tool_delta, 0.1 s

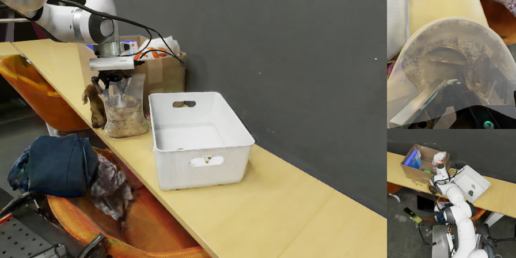R -276 401 814, 0 100 0, -95 0 -30, 40. Camera 549, 2 54 84, 100 -5 0

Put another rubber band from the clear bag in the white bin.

R500501499500500500499
